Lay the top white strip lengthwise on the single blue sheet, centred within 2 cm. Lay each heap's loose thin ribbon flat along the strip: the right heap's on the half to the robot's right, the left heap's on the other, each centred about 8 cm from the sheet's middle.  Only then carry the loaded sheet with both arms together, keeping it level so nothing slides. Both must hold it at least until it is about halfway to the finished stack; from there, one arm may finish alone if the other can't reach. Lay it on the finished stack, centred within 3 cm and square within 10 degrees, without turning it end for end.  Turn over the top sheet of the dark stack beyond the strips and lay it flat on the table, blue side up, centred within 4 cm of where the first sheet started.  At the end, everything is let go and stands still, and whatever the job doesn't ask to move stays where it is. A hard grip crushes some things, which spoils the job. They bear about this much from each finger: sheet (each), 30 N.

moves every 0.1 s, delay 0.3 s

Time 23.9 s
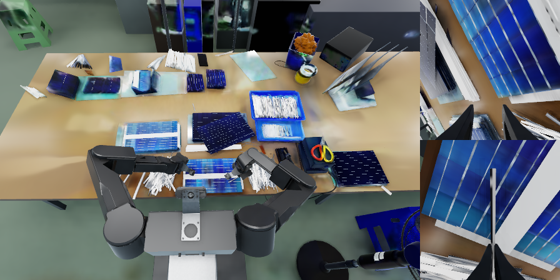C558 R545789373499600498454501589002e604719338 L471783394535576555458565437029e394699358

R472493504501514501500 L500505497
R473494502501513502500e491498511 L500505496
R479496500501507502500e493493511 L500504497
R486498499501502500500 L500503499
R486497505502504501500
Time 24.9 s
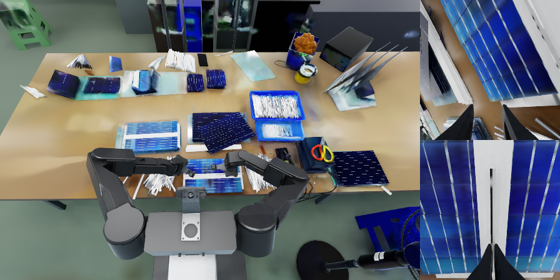C558 R531791376500600499497501600002e598719344 L471785392535576554458565436029e393702356

R496500505 L498499501
R496501504 L498499501
R497500503e497494506 L499499501
R497498504e498493506
R499497503
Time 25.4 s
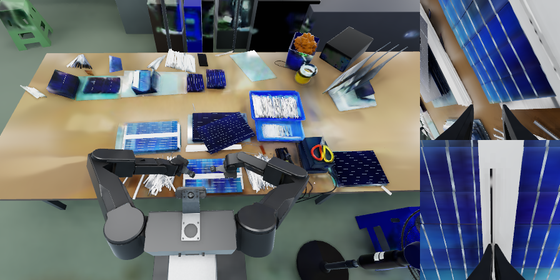C558 R531793375500600499496501600002e597718346 L472786391535576554458565436029e392703356

R498497503
R498497502
R498497502
R499498502
R499498502
R498498502
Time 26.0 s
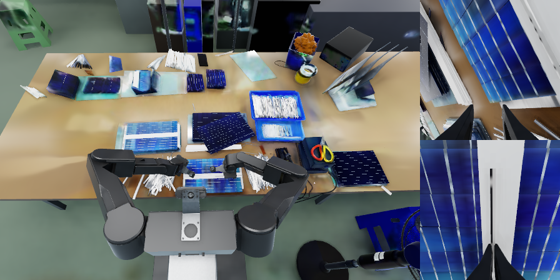C558 R531794375500600500495500600002e596717347 L471786392535576554458565436030e392703356

R499498502
R499498501
hold
hold
hold
R500499500500500500514 L501500501
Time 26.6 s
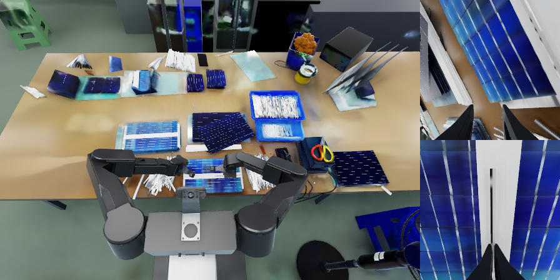C558 R530793376500600500495500600002e596717347 L471785392535576554458565436030e392703356

R500499500500500500510 L503500501
R500498500500500500506 L506501501
R500498500 L510501502
R500492501 L514502502
R501486501e503486503 L517502502
R502484506506497501500e507484501 L517503500
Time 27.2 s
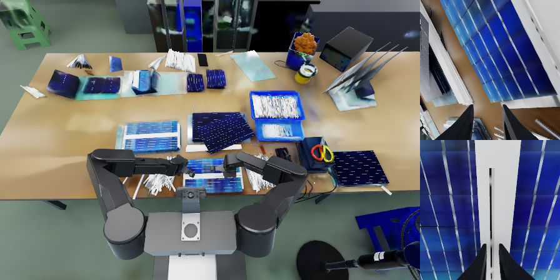C558 R530793376500600500495500600012e596716347 L471785392535576554458565436030e392703356

R505487509510494501500 L515504501
R510495509513494502506 L515505500
R512499513516493503506 L515505499
R511500511515492504507 L515505498
R510502509514492503500 L516505499
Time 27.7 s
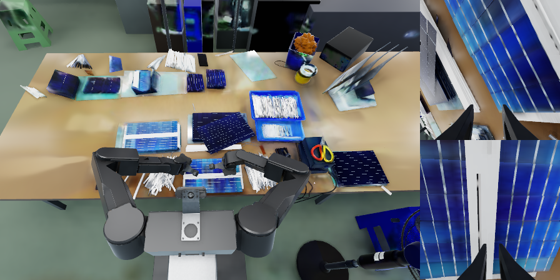C558 R529788380497599510490489599013e597712348 L476785394535576555458565437030e396704358

R509504508514492503506 L516505500
R509503509515493503500 L516505499
R511503509515493503506 L515505499
R511503509514492503500 L515506499
R511507506512494502505 L515507499
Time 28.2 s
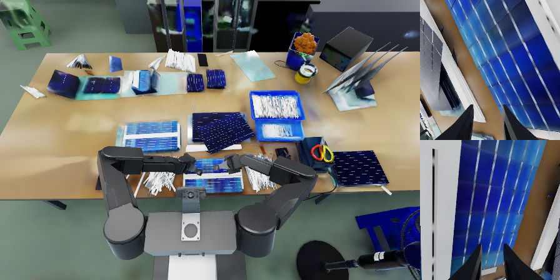C558 R531786391486591540476458588023e603712343 L481785395535576555458565437030e401705360

R511510504510496502500 L513509498
R510513497503498500500 L509509497
R512515495500500498500 L506510497
R511513499 L505511498
R511516497 L506513497
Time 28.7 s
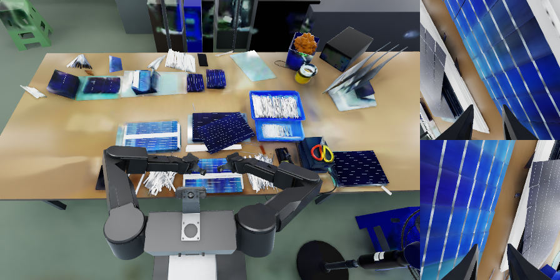C558 R531785398473577558470436571029e606713339 L486786395535576555458565437030e404706362

R510517496 L506513496
R508513497 L506511496
R507513497e501508494 L505510497
R505513497e500509495 L505511497e504511498
R503511497 L505510496e503510498
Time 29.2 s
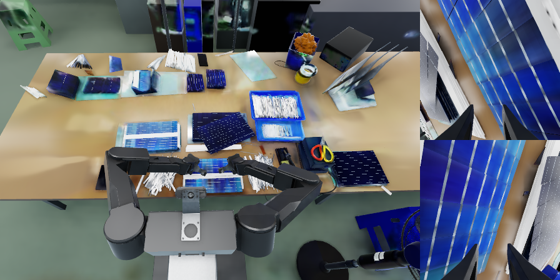C558 R533789397473576559469435570029e606714338 L486790396535576555459565436030e406708361

R501507499 L505508495
R500505499 L504505496
R500505498 L504505496
R500505498 L504505496
R500505498 L504505496
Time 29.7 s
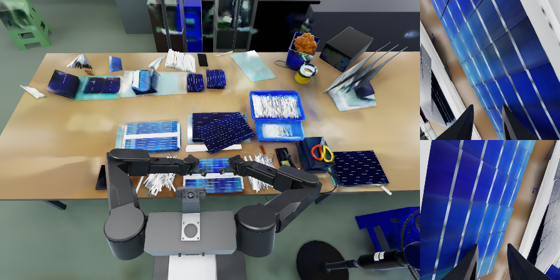C558 R534792397474577559469436570029e606716337 L486792396535576555459565436029e406711361

R500505498 L504504496
R499504497 L503504496
R499504497 L503503496
R499504497 L502503496
R499503497 L502503496
R499503497 L502503496
R499503497 L502503496
R499503497 L502503496
R499503497 L502503496
R499503497 L502503496
R499503497 L502503496
R499503497 L502503496
R499503496 L502503495
R499504495 L502504494
R499504490 L502504490
R499505486 L502505485
R499505481 L502505480
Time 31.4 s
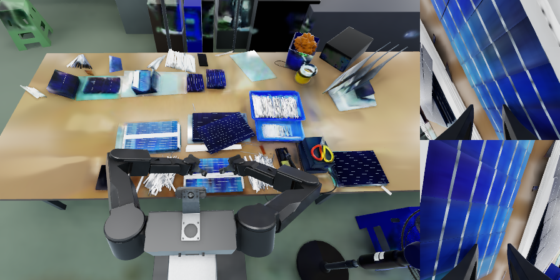C558 R535792398474576560470435570029e606716337 L487792396535576555459565437029e406711361

R499505477 L502505476497502501500
R500505473498498501500 L502505473497502500500
R500505473498498500500 L501505471497502500500
R501505473497498500500 L500505471497503500500
R501505474497498500500 L499506472497503500500
